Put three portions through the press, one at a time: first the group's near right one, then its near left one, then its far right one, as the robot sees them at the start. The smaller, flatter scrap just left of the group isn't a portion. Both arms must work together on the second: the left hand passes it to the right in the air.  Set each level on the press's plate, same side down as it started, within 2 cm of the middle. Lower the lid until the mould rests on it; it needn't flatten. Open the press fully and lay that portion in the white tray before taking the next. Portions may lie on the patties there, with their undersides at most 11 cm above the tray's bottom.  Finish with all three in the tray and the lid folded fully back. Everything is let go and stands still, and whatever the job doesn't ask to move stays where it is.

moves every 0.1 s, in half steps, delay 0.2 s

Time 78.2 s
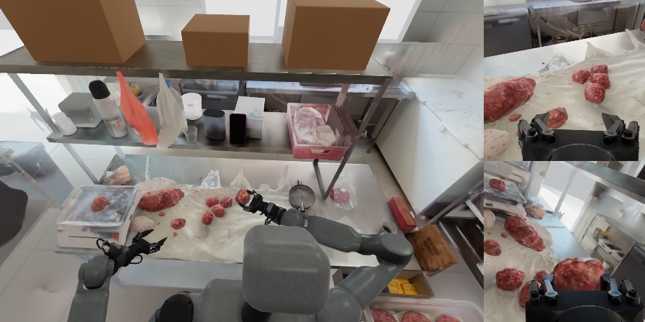C545 R500728412427532560544455577062e637693326 L408741364537553577590500457083e395712225

L494502497
hold
hold
hold
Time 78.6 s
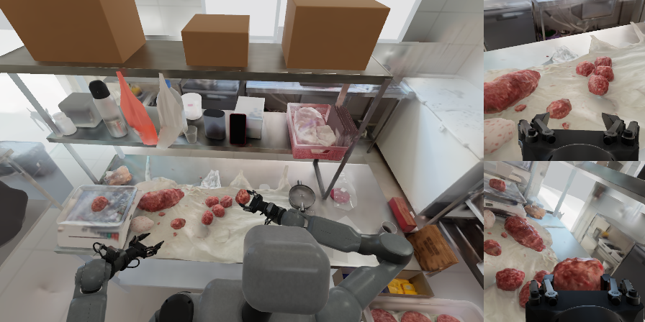C545 R500728412427532560544455577062e637693326 L407742363536554576590501457083e397711223

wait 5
R508508501498502502490e503504494
R531528509491504509490e514510477
R566556516482506518490e527520451
R609584524474512525490e539524426
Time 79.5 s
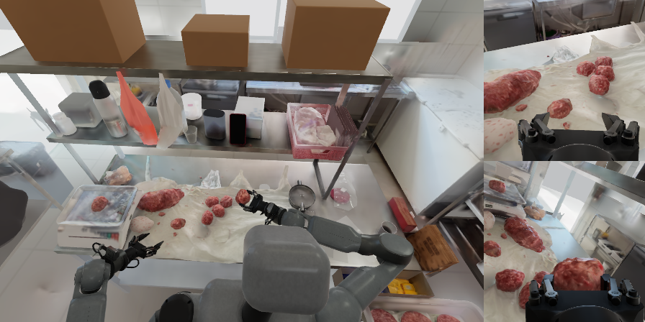C545 R501728412426531560545456578062e638693324 L406742363535554576590501457083e397711223

R647602524471518529490e545524405
R678612515473522529490e544518391
R703614500479526528490e541510380
R719608481482530526490e532498376
